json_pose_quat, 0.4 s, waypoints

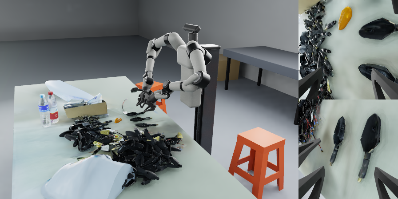R 309 -74 106, 36 66 -66, 20 -75 -64, 70. L 361 30 130, 63 -39 -67, -73 1 -68, 69. Camera 903 1706 830, -32 -88 -34, -94 34 0
{"right": {"position": [0.309, -0.074, 0.106], "rotation": [0.356, -0.911, -0.027, -0.208], "gripper": 0.070}, "left": {"position": [0.361, 0.030, 0.130], "rotation": [0.124, -0.589, 0.699, -0.385], "gripper": 0.069}}

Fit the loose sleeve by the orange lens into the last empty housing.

{"done": true}
